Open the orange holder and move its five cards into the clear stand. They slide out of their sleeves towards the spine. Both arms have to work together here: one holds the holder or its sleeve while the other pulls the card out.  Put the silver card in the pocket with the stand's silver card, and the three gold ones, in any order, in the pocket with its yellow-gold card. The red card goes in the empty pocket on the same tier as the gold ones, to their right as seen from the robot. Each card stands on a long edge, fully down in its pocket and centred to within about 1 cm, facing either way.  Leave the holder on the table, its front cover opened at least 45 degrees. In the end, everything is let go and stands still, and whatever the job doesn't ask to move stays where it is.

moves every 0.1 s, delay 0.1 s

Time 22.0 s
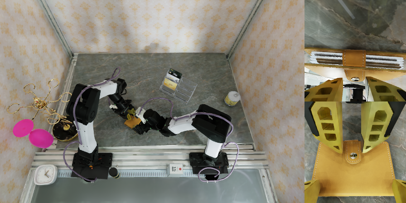C560 R486738348436565541554500584079 L478738352551578464551507586020

R504510499498500496500 L496486503498503485490
R504510499499500497500 L497486503501503489490
R504510499498500497500 L497487503503503492490
R504510499498500496500 L497487503503503493490
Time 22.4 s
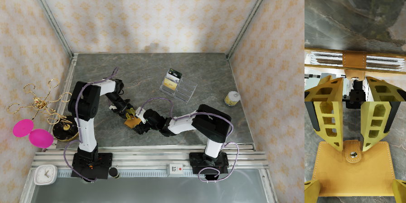C560 R486737349436565541554500584079 L478737352557572460551508586020

R504511499498500496500 L497487503503503493490
R504511499498500496500 L497488503503503493490
R504510499498500497500 L498488502503503493490
R505510498498500496500 L500490501503503495490
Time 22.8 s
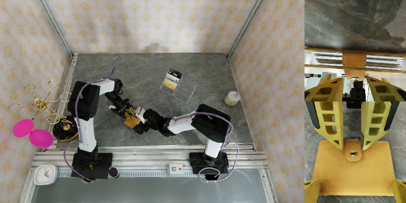C560 R485737349436565541554500584079 L477736353558571460552506585020

R505509498498500496500 L501492500502502496490
R506510498498500496500 L502494500502502497490
R506510498498500496500 L502496500502502498490
R506510498498500496500 L502497500502502499490
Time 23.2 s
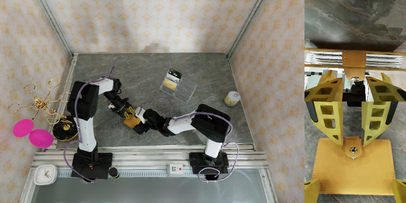C560 R485737349436565541554500584079 L477735353560569460552504585020

R506510497498500496500 L502497500
R506510498498500496500 L502498500
R506510498498500496500 L502498500
R506510498498500496500 L501498500
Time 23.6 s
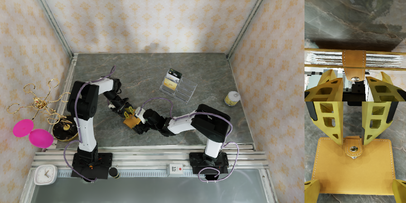C560 R485737349436565541554500584079 L477735353560569459553504585020

R506510498498500496500
R506510498498500496500
R506509497498500496500
R505510497498500496500
R506510497498500496500
R506510498498500496500
R503502499499500499514 L500499501501500500514
R501494500500500501514 L500499501501500500509
R501488501501501502509 L499494501501500499505
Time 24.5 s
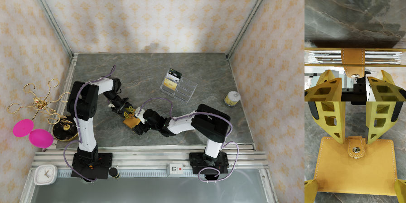C560 R484737348435565540552501585088 L477734353560569461556499583027

R500483502502501503500 L498492501499499500500
R501479502502501503500 L495488501500501499500
R502476502502502503500 L494483499501503498500
R504473501502502503500 L491488495503505497500
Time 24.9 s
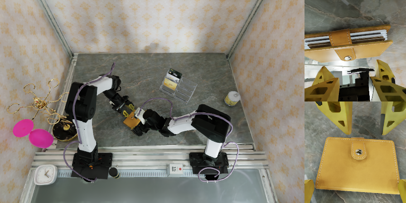C560 R485737347435566539552501586092 L478730355561570463561488578028

R504470501503502504500 L489495492504506496500
R504467501503502505500 L487501488506508494500
R502462501504502508500 L487505483507509493500
R500459502505502509500 L487508479508510493500
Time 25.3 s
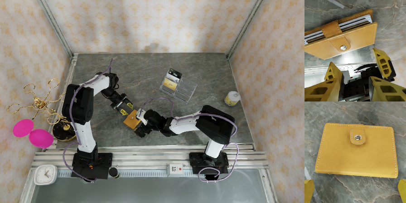C560 R489738345440571536552500586092 L476726355563570466568471567028

R499459501506502510500 L489508481510511492500
R499461500505502510500 L490508484512512491500
R500462499505503510500 L490509487513512491500
R500462498505503510500 L490509487513512490500
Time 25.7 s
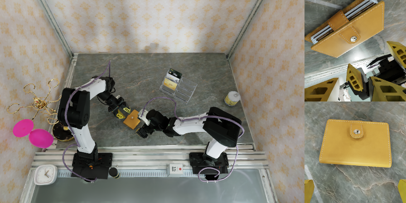C560 R492736343440572536552500586092 L473725349564569467574455550028

R501462498506503510500 L491509486513512490500
R503462498506503509500 L492509486514512490500
R505463497505503509500 L492509485514512490500
R507463495505504508500 L492508486514512490500
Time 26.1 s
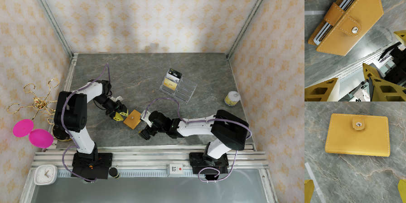C560 R496733340441573535551500586092 L470725345567568469574439527028

R510465493505504508500 L492508486514511490500
R515467490504504507500 L493508488512511491500
R520468488503505506500 L494508488511510491500
R524470485502505504500 L495510491508508493500
